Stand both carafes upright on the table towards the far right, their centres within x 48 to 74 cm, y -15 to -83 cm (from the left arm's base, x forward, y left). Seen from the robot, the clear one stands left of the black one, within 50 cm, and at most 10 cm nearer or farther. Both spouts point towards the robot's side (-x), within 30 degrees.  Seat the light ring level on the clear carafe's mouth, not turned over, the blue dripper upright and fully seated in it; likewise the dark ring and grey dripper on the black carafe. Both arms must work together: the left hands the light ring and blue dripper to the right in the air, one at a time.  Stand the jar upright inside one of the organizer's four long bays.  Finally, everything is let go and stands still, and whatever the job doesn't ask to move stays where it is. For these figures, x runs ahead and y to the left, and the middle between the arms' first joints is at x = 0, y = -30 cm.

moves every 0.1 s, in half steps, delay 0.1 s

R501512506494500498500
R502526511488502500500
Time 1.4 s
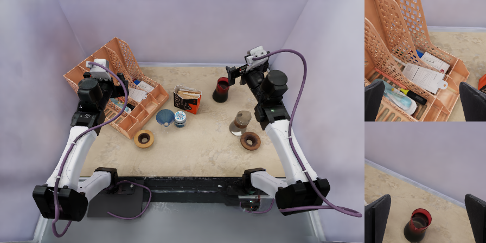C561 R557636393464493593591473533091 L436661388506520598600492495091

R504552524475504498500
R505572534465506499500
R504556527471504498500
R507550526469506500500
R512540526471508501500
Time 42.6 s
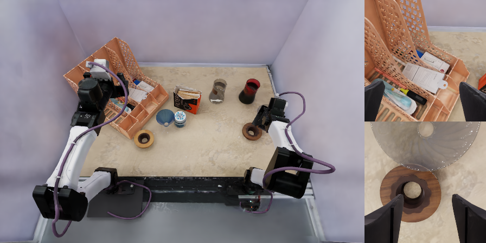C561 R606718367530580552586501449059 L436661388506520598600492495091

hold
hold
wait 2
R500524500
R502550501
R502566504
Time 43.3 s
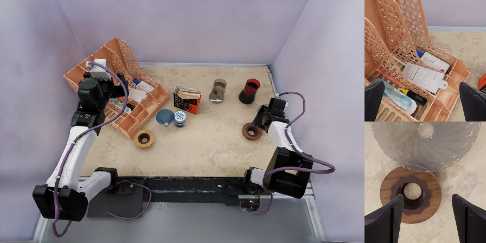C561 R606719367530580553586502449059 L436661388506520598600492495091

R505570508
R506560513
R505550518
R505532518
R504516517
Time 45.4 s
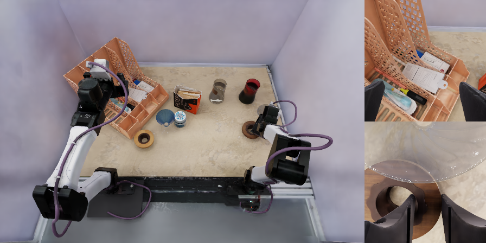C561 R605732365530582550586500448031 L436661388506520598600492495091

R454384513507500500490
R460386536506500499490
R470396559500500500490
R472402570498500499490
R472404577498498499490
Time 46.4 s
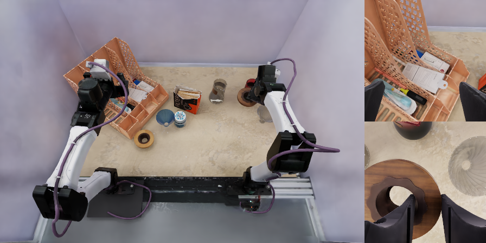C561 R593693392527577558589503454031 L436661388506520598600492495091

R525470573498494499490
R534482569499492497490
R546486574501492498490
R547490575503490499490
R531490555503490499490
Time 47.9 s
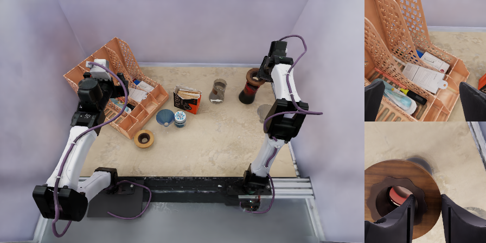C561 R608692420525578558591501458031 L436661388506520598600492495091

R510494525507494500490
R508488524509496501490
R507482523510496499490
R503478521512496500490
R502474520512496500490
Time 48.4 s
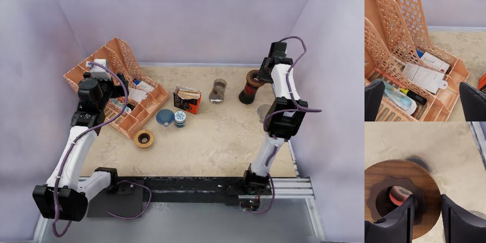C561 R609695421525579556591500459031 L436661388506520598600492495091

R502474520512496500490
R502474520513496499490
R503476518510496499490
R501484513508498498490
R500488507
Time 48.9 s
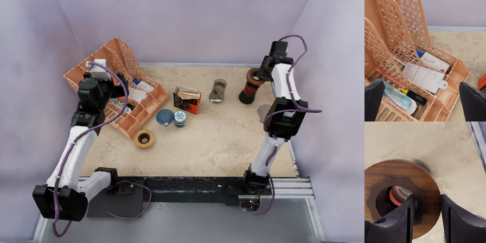C561 R609693423524577559592502460031 L436661388506520598600492495091

R501496503
hold
hold
R499502497
R499502497
R499502497
R499502497
R499502497
R499502497
R499502497
R499502497
hold
R499502497
R499502497
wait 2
R500488496497504501490
R503476495497508501490
R503486495494508501490
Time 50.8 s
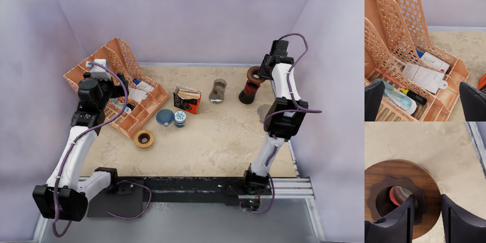C561 R609691424524576560592502461031 L436661388506520598600492495091

R504498500493508500490
R504526500489506502490
R503548499483506504490
R504558498482504505490
R503554499483504504490
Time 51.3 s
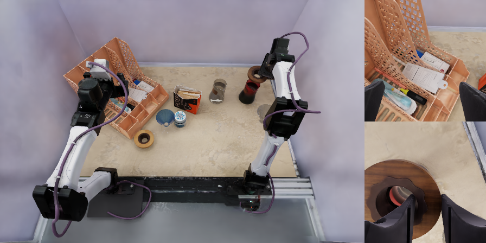C561 R610691423525578558591501459031 L436661388506520598600492495091

R502548501486504503490
R501544503486504503490
R502534501489504502490
R503524499492504502490
R503512499494504501490
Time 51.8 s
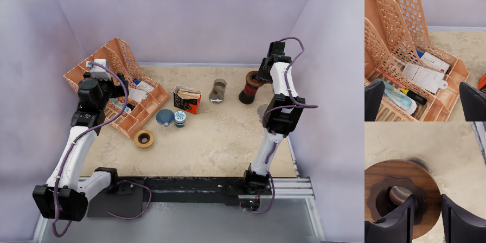C561 R610699423524582552591499459031 L436661388506520598600492495091

R502504501
R502504501
R502506501
R503506502497504501524
R503508499497502501524
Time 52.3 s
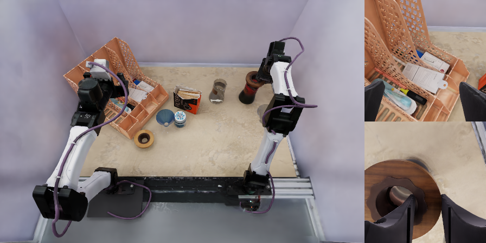C561 R610699424524582551591499458031 L436661388506520598600492495091

R501506498497502501522
R500506496
R499506497
R499506497
R499504497
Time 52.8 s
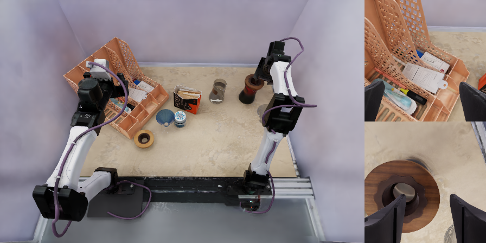C561 R610700424525583550590499457054 L436661388506520598600492495091

R497480493
R496456488
R492432479501498498500
R489416469500498496500
R483430444498494489500
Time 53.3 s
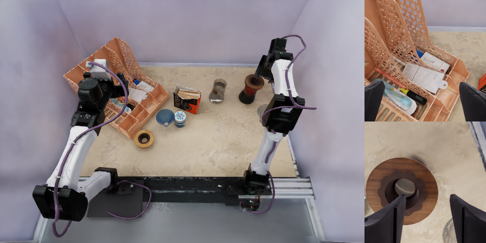C561 R610695423525583550590499457054 L436661388506520598600492495091

R479432425498490485500
R472442406499482476500
R471452396499478468500
R476480404501476465500
R482504420505478463500
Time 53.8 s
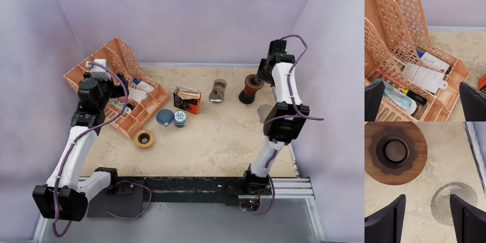C561 R606688408530583547592489462054 L436661388506520598600492495091

R492510452507482471500
R498520473507484471477
R501522487510482469477
R500538486509480468483
R498536485508480469500
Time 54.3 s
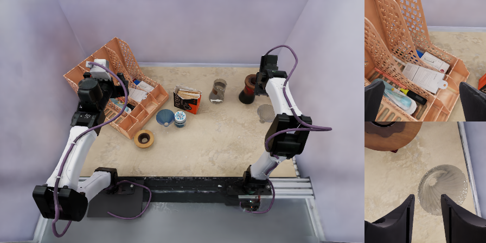C561 R604696397537579548592473473032 L436661388506520598600492495091

R499522497511484471500
R502512504513486475500
R502506504513488480500
R501502503512490484500
R501498503511492486500
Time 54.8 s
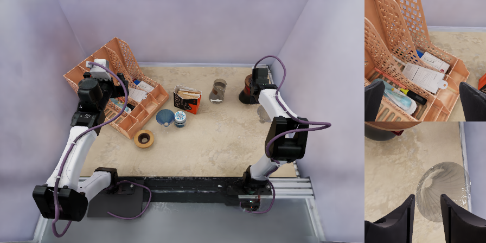C561 R603705394543575551590461481031 L436661388506520598600492495091

R499496502510492488500
R498498499509492489500
R498502496507492488500
R499500494506494490500
R497494498508494491500
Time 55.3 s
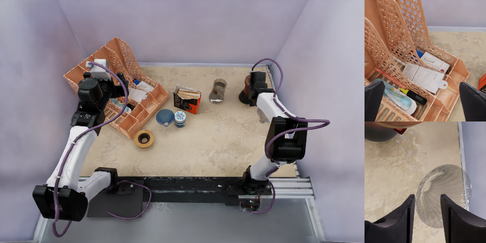C561 R604707394545572553589457483031 L436661388506520598600492495091

R497490498509494494500
R497488498508496495500
R498488496508496495500
R498486496507496497500
R498486496507496497500
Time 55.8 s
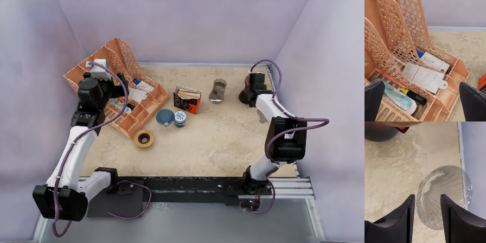C561 R604708394546571554588456484031 L436661388506520598600492495091

R497488498505498496500
R496492500
hold
R501506498
R504504498
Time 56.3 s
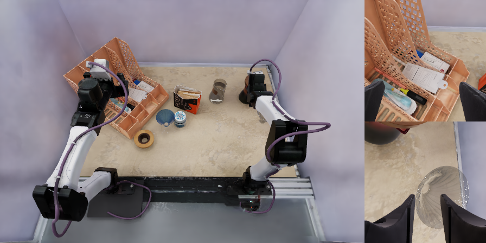C561 R603706394546569557588455484031 L436661388506520598600492495091

R503502499
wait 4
R504526498
R507550497
R512564496
R515568498
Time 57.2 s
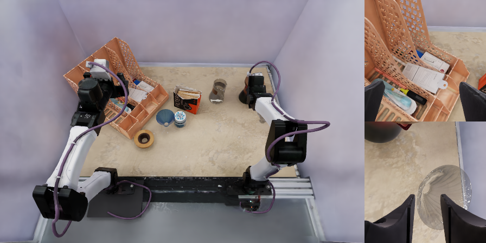C561 R603709393546569556588454484031 L436661388506520598600492495091

R523560505
R523556508
R514540511
R504526512502494504500
R497514512502494504500
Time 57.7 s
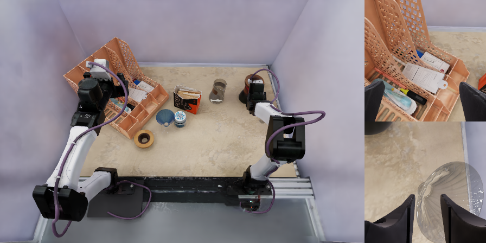C561 R608718392548568555586453482031 L436661388506520598600492495091

R494512510501494506500
R494514506500496504500
R494516501497496505500
R497516501498496503500
R498514499
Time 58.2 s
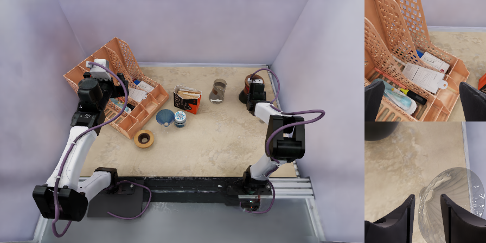C561 R607718393547568557587454483031 L436661388506520598600492495091

R498510499497498501468
R499502502499500502468
R499498502500500500479
R497498501500500500495
R499498502500500500495
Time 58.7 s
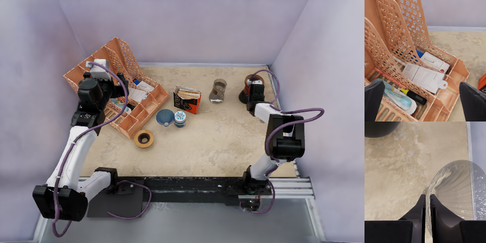C561 R607720393546569557588454485005 L436661388506520598600492495091

R497498501500500500495
R497474501 L491512485496496500500
R496450500 L480526471489492498500
R496424500 L469544452481486497500
R496398502 L461562435474482496500
R497378508508500498495 L453576432470478495500
R494366513513494499495 L450588430465476495500
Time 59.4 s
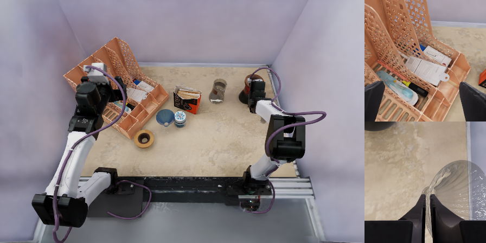C561 R607716392545572553588455487005 L433662382503524597600491499091

R491366514513488499495 L450592430464476494500
R488370511509482496495 L451594428464476494500
R493396507508484495495 L463576443470480495500
R493394507508482495495 L475578446470480495500
R492390509508480495495 L485580448468480494500
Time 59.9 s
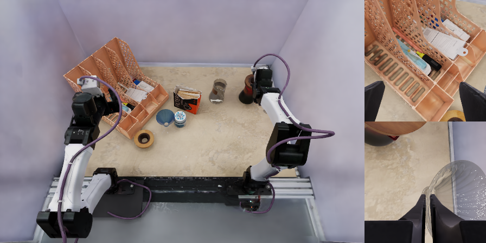C561 R605699395541570559589456491005 L426673371493537593599490512091

R490372515510476495495 L486594444464476494500
R491384514513480494495 L488578452470482495500
R487386520513478494495 L500580455470480495500
R482392524510476495495 L511584457470478495500
R478384535511474493495 L522594455467476496500
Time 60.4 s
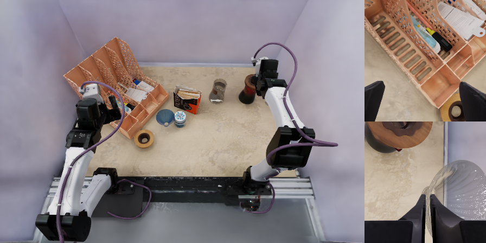C561 R602685398533569564590456501005 L425683364485550585597489523091

R470402559513472494495 L528602456464472496500
R463436569509472494495 L526602459464466496500
R455466575503472495495 L530602464465464499500
R449482577503474495495 L529604466465462499468
R449482577508474495495 L529598466468462501468
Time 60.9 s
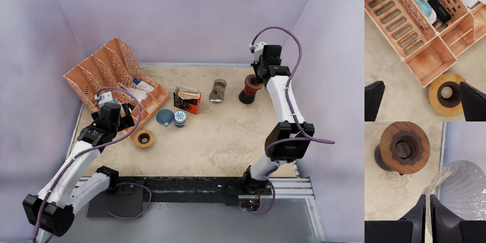C561 R598675410524566571589455511005 L436697359482565574594490532087

R456476574513478494495 L526590467471462501476
R468466558515484495495 L509566470479468503500
R478462550518488495495 L505554473483472504500
R484460540519490496495 L503544476486474503500
R487458535521492497495 L505546477485478505500
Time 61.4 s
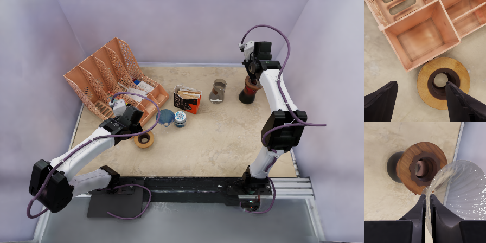C561 R592680418518569570587456522005 L444711356474576560589494546059

R489462533519492496495 L505542477484482506500
R488468530518494497495 L500530481489484507500
R490472527517494496495 L496520483491486506500
R489474524514496497495 L496514488493488507500
R490474520512496496495 L493512489493490507500
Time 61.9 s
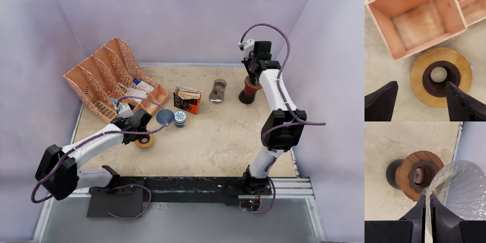C561 R591679420516566573587455522005 L448719354471580552585497552059

R490476515511496498495 L496512488493490507500
R492476516511496498495 L498510489493492507500
R493472515511496498495 L498508489493492507500
R494474513511496498495 L494504491495494508500
R494478510508498498495 L489500491495496508500
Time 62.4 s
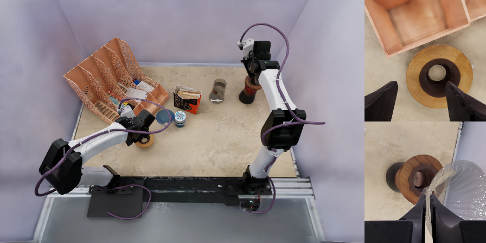C561 R591679422516565574586454522005 L450721353470582549583498555059

R496480507507498497495 L488498490495496508500
R501484503 L486496491495498508500
R503488499 L486496491495498508500
R506488499 L488496490495498508500
R504490498 L486498491496498510500
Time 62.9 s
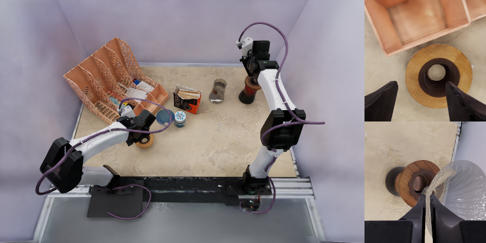C561 R589678423515563576585453522005 L450722353469582548583498556059

R504490498 L488500493497498508500
R504490498 L490500496
R504490498 L494498498
R504490498
R504492498
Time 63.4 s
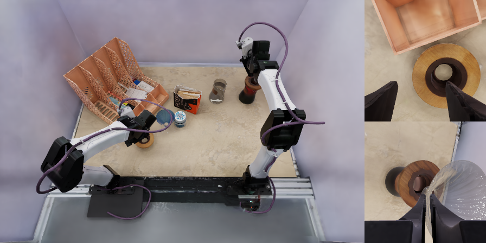C561 R589678423515563576585453522005 L448721352466582546582503557059

R504492498
R504492498
R503492499
R501492498
R501494498
R502498497
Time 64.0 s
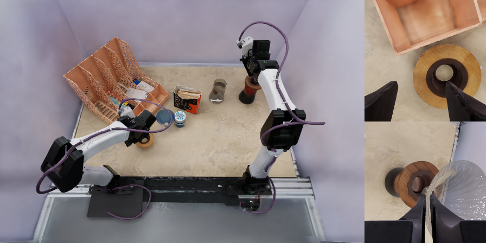C561 R590677423515563576585452522005 L448721352465582546582503557059

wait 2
R498504499
R498506499
R498504499
R501504498
R501504498
R500502504 L502502501
R495498508500496500495
R494494513501494498495 L502504501
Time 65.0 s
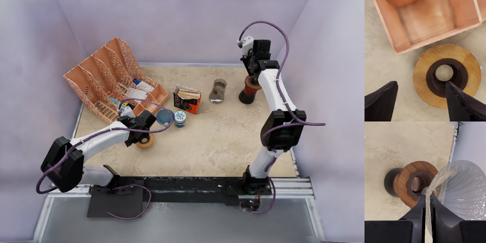C561 R590676423516562577585452521005 L448721352465582546582503557059

R494492517502492497495 L500506500
R491496518502490497495 L500508500
R489498521501490498495 L499510497
R488502523501488498495 L498512496
R485500528501488498495 L496514495
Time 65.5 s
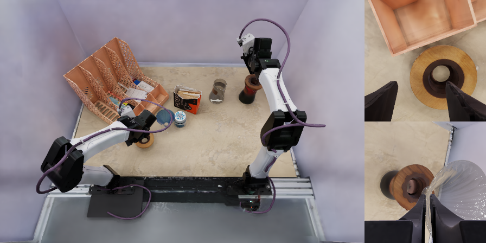C561 R590672424515560579584450522005 L449721352466581547582501557059

R487508525498488499495 L494514494
R488518523497490501495 L494522491
R488528519494492501495 L492528490
R489536517493494503495 L491530487
R491542518492496502495 L488536485493500503500
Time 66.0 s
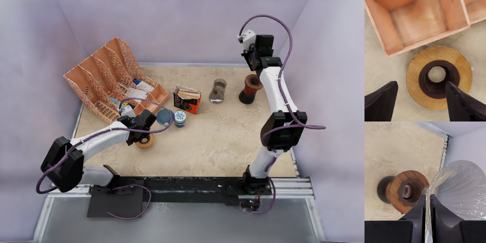C561 R589668426514557581582448523005 L450721353467581549582499557059

R490548520491496504495 L486538484492500505500
R493546519491498504495 L488538485492500505500
R492538516492498505495 L488538485492500505500
R493532515495500504495 L488540485492500505500
R494528513495500504495 L486538484492500505500
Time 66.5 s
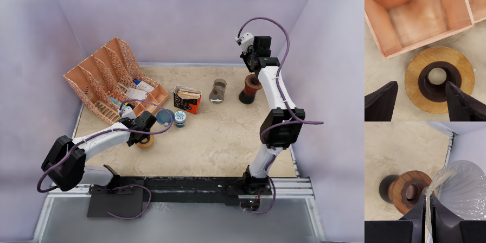C561 R589673427513560579582449525005 L450724353468581549582499557059

R494532513495500504495 L486538484492500505500
R496534514494502506495 L488538485492500505500
R496534514494502506495 L488538485492500505500
R496536514494504506495 L486540484492500505500
R496536514494504506495 L486540484494500506500
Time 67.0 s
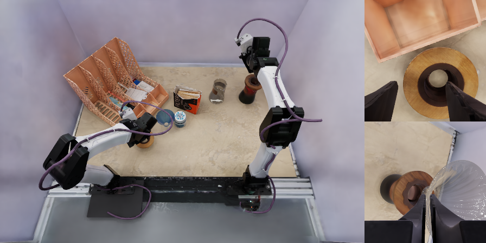C561 R589676428513561578582450526005 L450727353467581549582499557059

R497532512496504507495 L486538484495500504500
R498532511496506507495 L488538485494500506500
R499534509494506506495 L488538485495500504500
R499534509494506506496 L488534485494500506500
R501538510494508506495 L486530484494500506500
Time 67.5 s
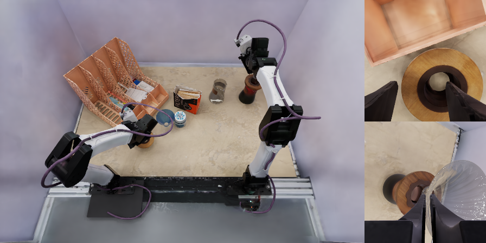C561 R589678428513563577584451525005 L450730353467581549582499557059

R502538508494508506495 L486524484494500506500
R503534507494508506496 L486522484494500506500
R503536507493508503495 L485522483492500505500
R503538507493508503496 L485522483492500505500
R503540507493508503495 L486520484494500506500
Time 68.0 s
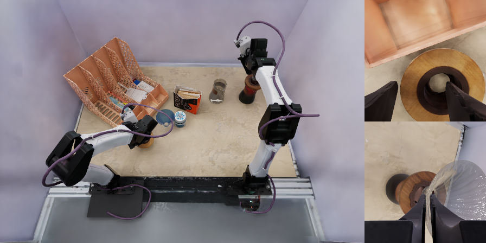C561 R589681429514564575585453525005 L449732353467581549582499557059

R503534507493508503495 L490512489
R501530506495506504496 L496504495
R501526506496506502495
R501524506496504502495
R501522506496504502495
